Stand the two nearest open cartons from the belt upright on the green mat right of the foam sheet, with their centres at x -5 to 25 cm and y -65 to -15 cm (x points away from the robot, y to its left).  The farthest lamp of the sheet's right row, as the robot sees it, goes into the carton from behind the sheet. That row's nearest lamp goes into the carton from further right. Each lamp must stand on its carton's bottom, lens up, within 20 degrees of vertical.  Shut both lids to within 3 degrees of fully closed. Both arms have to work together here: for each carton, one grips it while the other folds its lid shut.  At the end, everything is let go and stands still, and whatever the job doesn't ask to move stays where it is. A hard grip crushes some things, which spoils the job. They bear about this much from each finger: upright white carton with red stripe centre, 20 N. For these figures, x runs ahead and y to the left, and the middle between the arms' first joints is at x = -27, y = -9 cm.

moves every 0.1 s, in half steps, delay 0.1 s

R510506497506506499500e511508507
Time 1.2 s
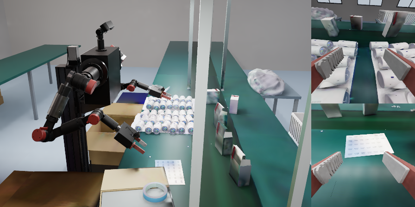C520 R484687601578563492491498400070e362668599 L525684800593536491492497400070e387673813

R539520492520518498500e541530524
R576536496536532494500e579554542
R610542513550540493500e613564559
R634540537558538494500e638560568
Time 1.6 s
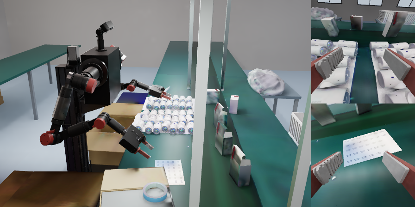C520 R498694600577563491471522407070e375674606 L525684800593536491492497400070e387673813

R643526564558532494500e648544569
R637510582552524495500e637526564
R613496581540516496500e614510551
R570492555524508500500e572502531
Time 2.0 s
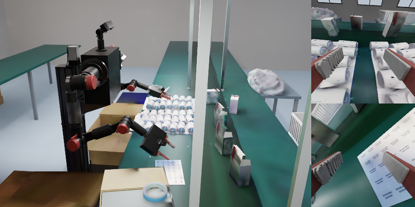C520 R525698614578562499456554428070e399682617 L525684800593536491492497400070e387673813

R529494523510502499500e531500513
R507496505
hold
hold
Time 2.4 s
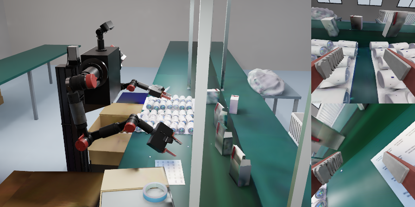C520 R529697617579561501456557430070e406682620 L525684800593536491492497400070e387673813

hold
R510500501504504502500e513500505
R534502503510510503500e539498510
R569500507519518504500e574492519
R598492518526524503500e605482525
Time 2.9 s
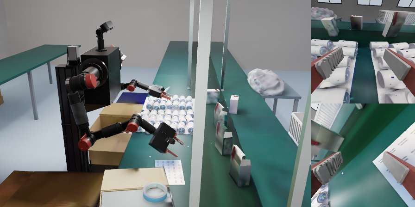C520 R535699617577564499449561439070e415680623 L525684800593536491492497400070e387673813

R618478534531526505500e626468531
R630462551533526505500e638452536
R631444565531526505500e639434540
R624426576527524505500e633420541
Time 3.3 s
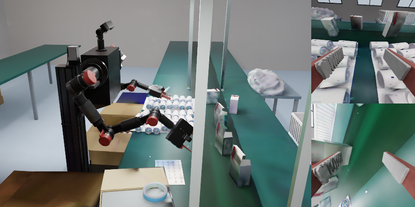C520 R561693627574567499437570467070e440671629 L525684800593536491492497400070e387673813

R609414581521520504500e618410538
R591408579516516500500e596410536
R567416568510514501500e574418531
R546432554506510499500e553434525
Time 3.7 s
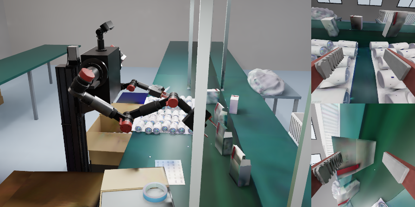C520 R580676642572569498432571485070e460656636 L525684800593536491492497400070e387673813

R525456532502506500500e530460515
R509482513e513482505
R502494502
hold
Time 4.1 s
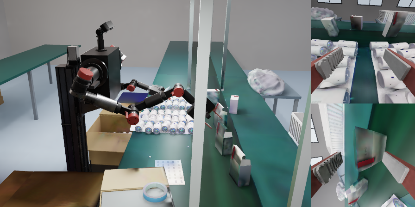C520 R584670646573569496431572487070e466649638 L525684800593536491492497400070e387673813

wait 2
R508510503502498500493
R517518504502498500493
R517520504
R519518504500498500494
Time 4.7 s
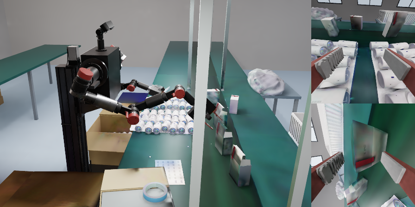C520 R586674648572569498432572487064e467648638 L525684800593536491492497400070e387673813

R518520502500498500494
R518518502
R520518502
R520518500
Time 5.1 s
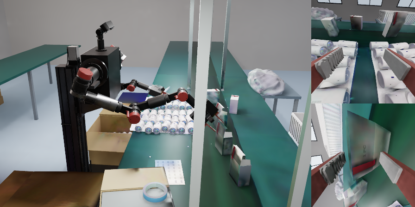C520 R590678649572569498432572486059e468646637 L525684800593536491492497400070e387673813

R518514498
R510508499500500500479
R502502500500500500479
R500498500500500500488
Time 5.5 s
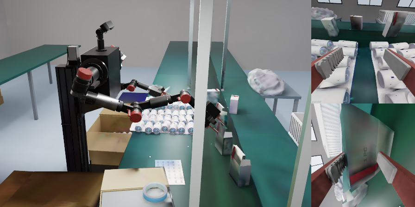C520 R592680649573569499432572486042e470644636 L525684800593536491492497400070e387673813

hold
hold
hold
hold
R492502499501500494491
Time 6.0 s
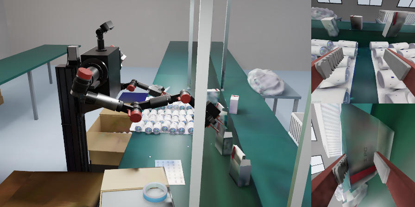C520 R592680649573569498432572486039e469646636 L525684800593536491492497400070e387673813

R481502496503500488491
R478504496503500486489
R481502496503500486492
R479504496500504484490e454542521
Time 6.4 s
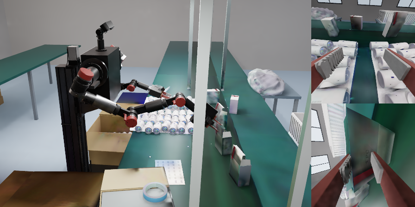C520 R589679647579561499440579488026e462654637 L525684800593536491492497400070e387673813

R478506496498510480493e446544526
R476510498498510478491
R478512496496510480493
R486512497497506488500
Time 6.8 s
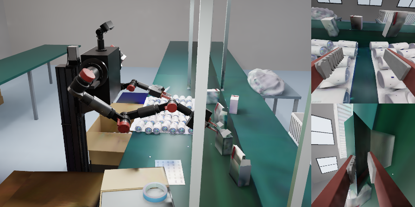C520 R585680645587548492451587490015e452662640 L525684800593536491492497400070e387673813

R490512499499504490500
R490512497501508486500
R488514499499508486500
R492508501497504492500
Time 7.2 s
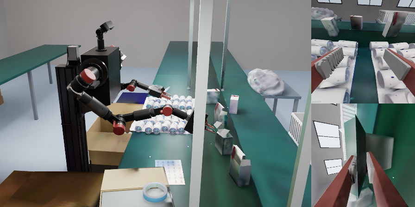C520 R583682645591540487459591492014e446665643 L525684800593536491492497400070e387673813

R494508501499506490500
R494510499500508482500
R494510501499504488500
R498504500498502498491
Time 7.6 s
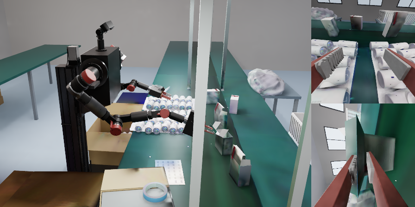C520 R581684645594531484467594492014e442667645 L525684800593536491492497400070e387673813

R500500500500502500491
hold
hold
hold
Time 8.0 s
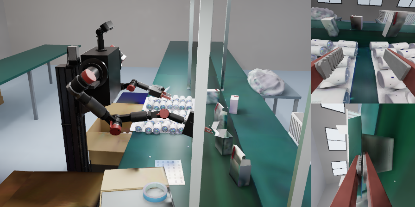C520 R581684645593531483467594493002e441667646 L525684800593536491492497400070e387673813

hold
R500488500
R500476500
R500472500
R500472500
R500482500
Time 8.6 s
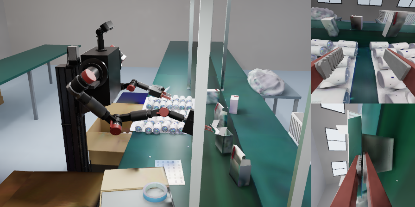C520 R581679644593532483467594493002e442666646 L525684800593536491492497400070e387673813

R500494502
hold
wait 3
R490498497e492506499
R465494492e470518499
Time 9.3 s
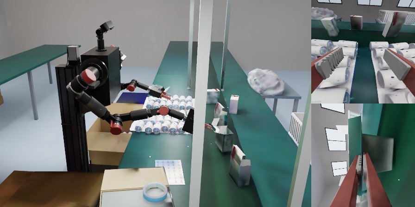C520 R581677645593531483467594493002e439667647 L525684800593536491492497400070e387673813

R435486489e444528502
R413480493e424532504
R405476500502498500500e418530504
R414476505502496500500e426522504
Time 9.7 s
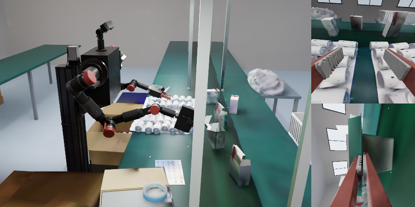C520 R564672644594531483468594493002e429672647 L525684800593536491492497400070e387673813

R442484504e450514501
R476496502e480506500
R496500500
hold
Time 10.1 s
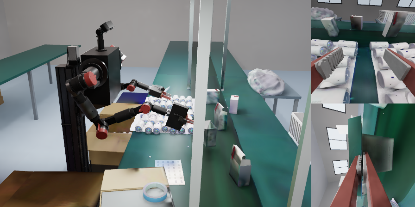C520 R557670644594531485468594493002e421675647 L525684800593536491492497400070e387673813

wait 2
R489506489e489508487
R462518464500500498500e460522462
R427530439500498496500e423536432
R395536438498494496500e388536407
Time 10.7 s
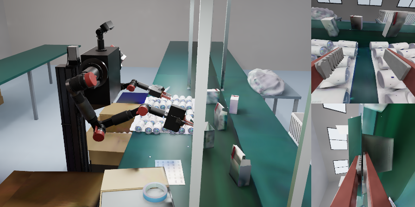C520 R549673637594529485470595493002e411677639 L525684800593536491492497400070e387673813

R371530457496486498500e366524391
R360520488498478500500e358504386
R363510516500476502500e368486393
R384506530500476504500e395476414
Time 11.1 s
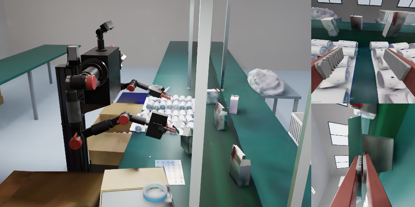C520 R522677634596528498472595489002e388680620 L525684800593536491492497400070e387673813

R426502524500482504500e434480446
R469500509500494502500e474490479
R494504501
hold
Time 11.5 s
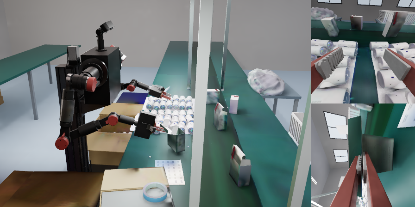C520 R512677637595530505471595487002e377677611 L525684800593536491492497400070e387673813

hold
hold
R500510500
R500524500
R500528500
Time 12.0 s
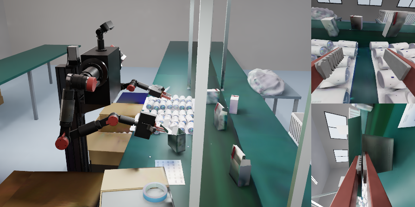C520 R513679637596529505472595487002e377677611 L525684800593536491492497400070e387673813

R500526500
R500518500
R498506500500500500518
R500500500500500500518
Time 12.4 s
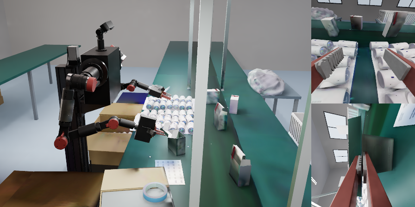C520 R512683637595530505471595487009e375677611 L525684800593536491492497400070e387673813

R500500500500500500510
hold
hold
hold
R492496501500500500540
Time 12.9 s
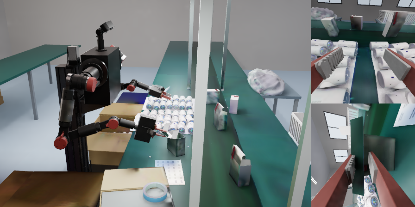C520 R512683637595529505471595487019e375677611 L525684800593536491492497400070e387673813

R486494499500500500540
R484492500500500500531
R486494499500500500519
R486494499500500500507
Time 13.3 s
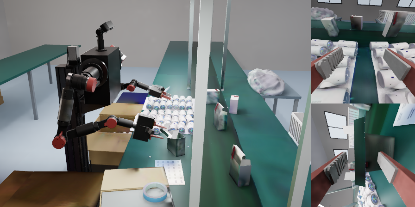C520 R509681638595529505472595487059e372676611 L525684800593536491492497400070e387673813

R488494499
R490496499
R490496499
R492496499
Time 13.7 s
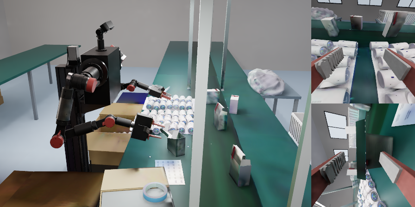C520 R507680638595529505472595487059e370675610 L525684800593536491492497400070e387673813

R492496499
R492496499
R494498499
R494498499
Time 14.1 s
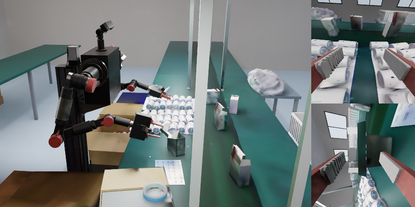C520 R506679637595529505472595487059e369674610 L525684800593536491492497400070e387673813

R494498501
R496498500
R496498500
R494498499
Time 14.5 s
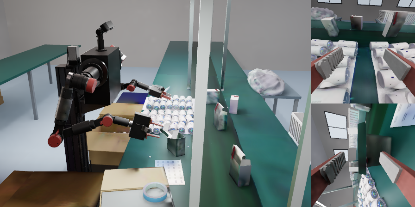C520 R505679637595529505472595487059e368673610 L525684800593536491492497400070e387673813

R494498499
R496498500
R496496500
R496496498
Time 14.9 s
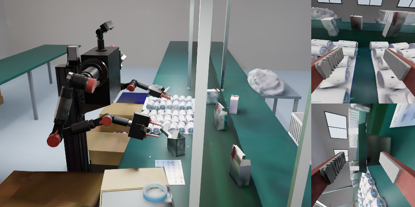C520 R504678637595529505472595487059e367673610 L525684800593536491492497400070e387673813

R496498498
R494498501
hold
hold
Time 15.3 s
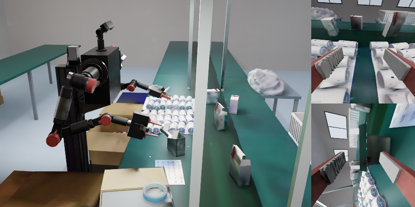C520 R503678637595529505471595487059e366672609 L525684800593536491492497400070e387673813

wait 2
R502500500498500498500e501500494
R502500498493498495500e501498488
R502498498489496491500e496496482
R502498504483494488500e498496476
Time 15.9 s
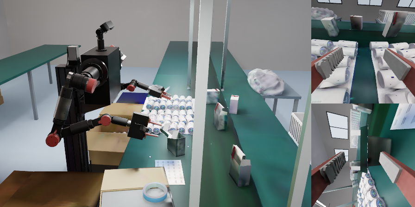C520 R503677636596526505475595483059e365672607 L525684800593536491492497400070e387673813

R499498512478492482500e497494468
R494498523476486480500e496492462
R488502537472478479500e494490458
R477508553472472479500e494488456
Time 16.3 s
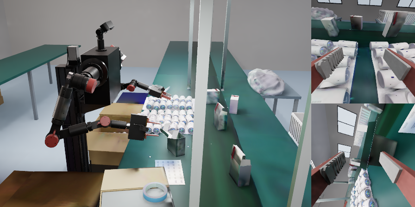C520 R502677641598514511491593465059e364670600 L525684800593536491492497400070e387673813

R466516564472466481500e495486454
R455528573472462485500e496484456
R445540576473460489500e496484458
R439548571475460492500e498484462
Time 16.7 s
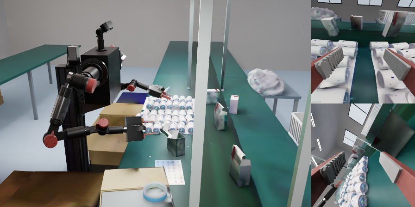C520 R493682656593507535514584448059e364667592 L525684800593536491492497400070e387673813

R436552563478462496500e499486466
R441550550480468498500e499488472
R451540535486476501500e500490478
R470524519494486503500e501494486
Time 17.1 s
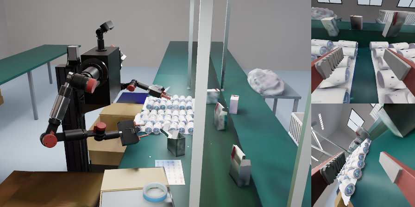C520 R481692667583512555526578443059e363665586 L525684800593536491492497400070e387673813

R489510509494494499500e500498496
R498504502
hold
hold
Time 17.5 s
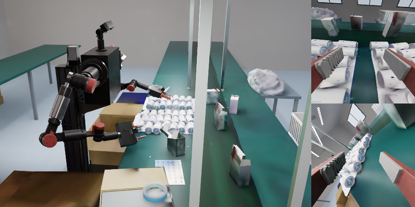C520 R479693668581513557529576442059e363664585 L525684800593536491492497400070e387673813

hold
hold
R500492518497492494500e506506503
R498474561492476481500e529522505
R489456610484456465500e563538506
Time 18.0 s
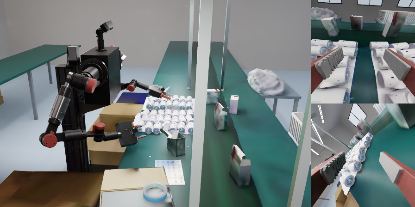C520 R479691673577510563538572442059e368667586 L525684800593536491492497400070e387673813

R474454641473438452500e593548505
R457472647462428444500e615548504
R445502630454426442500e627540503
R448532598448432445500e627528503
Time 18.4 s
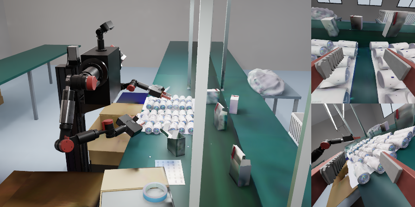C520 R470686703540508591585535460059e387675587 L525684800593536491492497400070e387673813

R464552560449442451500e617516504
R481556528458458460500e593506503
R495538509473476475500e556500500
R498514502489490491500e522500500
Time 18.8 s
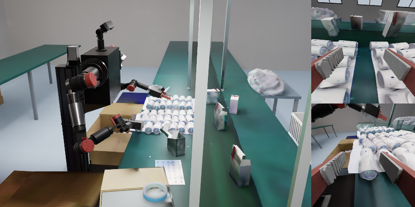C520 R465696711514528595599501485059e405678587 L525684800593536491492497400070e387673813

hold
hold
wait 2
R507508505
R515514511500502500500
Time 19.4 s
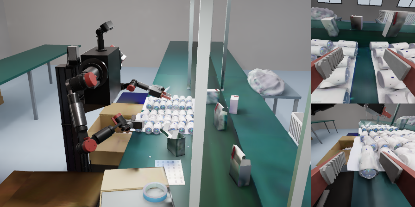C520 R465697711514530595599500486059e408678588 L525684800593536491492497400070e387673813

R517516512500504500500
R517516512
R509520507
R502526502
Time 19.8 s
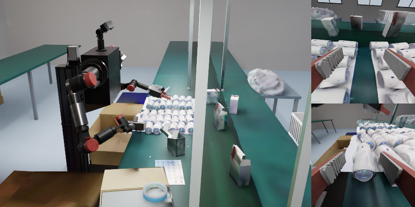C520 R468701713515530594599500484059e409679590 L525684800593536491492497400070e387673813

R500518500
R500518500
R500524500
R500518500
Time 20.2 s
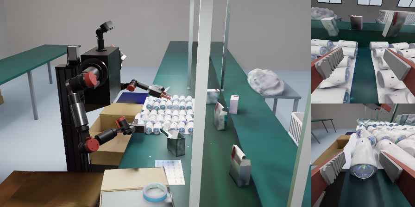C520 R468706713515530594599500484059e409679591 L525684800593536491492497400070e387673813

R500516500
R500520500e489504509
R500518500e489504511
R500508500500502502488
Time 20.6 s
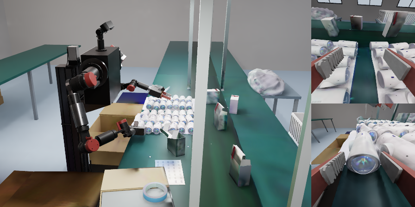C520 R468709713515530594599499485059e408679591 L525684800593536491492497400070e387673813

R504502500500502500488
R502500500500500500460
R500500500500500500460
R500500500500500500460
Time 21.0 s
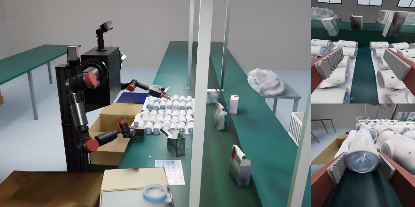C520 R468710713515530594599500484048e408679592 L525684800593536491492497400070e387673813

R500500500500500500460
R500500500500500500460
R499490494
R497480486
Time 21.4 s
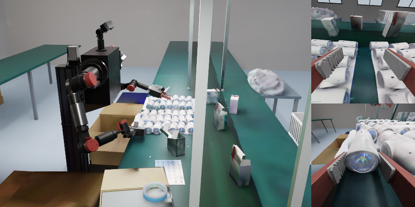C520 R468709713515530594599500484048e408679592 L525684800593536491492497400070e387673813

R496478484
R499486490
R499484490
R499480486
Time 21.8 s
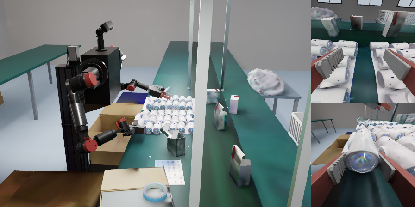C520 R468705711515529594599500484048e407679589 L525684800593536491492497400070e387673813

R498478484
R499486490
R500494496
hold
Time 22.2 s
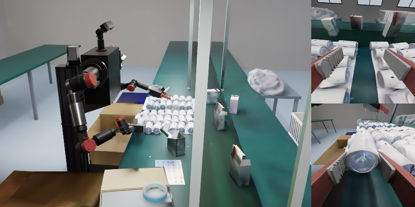C520 R468702709515530594599500484048e407678588 L525684800593536491492497400070e387673813

hold
hold
R504492500497496494490e510498497
R512466495493486475490e533494491
R519436490485472449490e562486482
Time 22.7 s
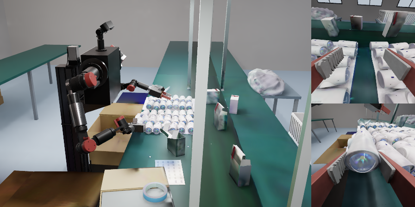C520 R468699708513531594599492489048e411677586 L525684800593536491492497400070e387673813

R524416481477462428490e590476475
R527406469469456413490e607462467
R529408453460454402490e615448464
R536414438453456394490e615434462
